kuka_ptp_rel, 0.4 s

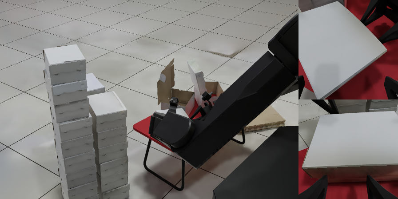R joints -25 20 61 -63 -29 14 -5, 443 -3 45, 52 77 -37, 82 -57 -1, 49. L joints 32 -32 -55 65 29 -39 -11, 451 110 73, 28 -74 -62, -93 -36 0, 100. Camera -272 1057 871, 58 -65 -49, -75 -66 -1

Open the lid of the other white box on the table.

R: GRIP(49.7)
L: PTP_REL {A1 -0.85, A2 -0.59, A3 0.59, A4 3.92, A5 2.22, A6 2.11, A7 -3.60}
